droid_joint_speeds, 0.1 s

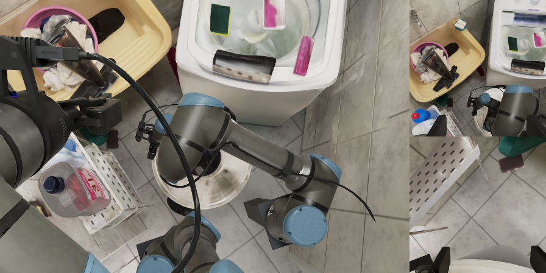R joints -42 -161 -103 7 106 -11, 447 190 490, -3 37 -93, 87 -45 -21, 88. L joints -64 -78 -41 -130 71 42, 358 151 1530, 46 -16 -87, -34 -94 0, 87. Camera 184 20 1970, 15 -5 -99, -31 -95 0

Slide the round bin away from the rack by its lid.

[-0.01, 0.00, -0.04, 0.03, 0.00, -0.01, 0.00, 0.00, 0.00, 0.00, 0.00, 0.00, 0.00, 0.01]
